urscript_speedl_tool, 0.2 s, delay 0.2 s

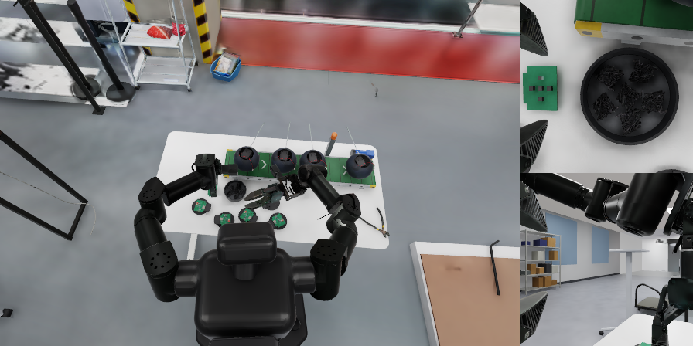R -54 1175 493, -93 0 -37, 0 100 0, 72. L -212 1364 659, 0 100 1, 5 1 -100, 76. Camera 1395, 1 88 48, 100 -1 0

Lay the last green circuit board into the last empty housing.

speedl(in_tool([0.000, 0.000, 0.000, 0.00, 0.00, 0.00]), a=5) # right
rq_move(59) # right
speedl(in_tool([0.002, -0.001, 0.018, 0.01, 0.02, 0.00]), a=5) # left
rq_move(117) # left
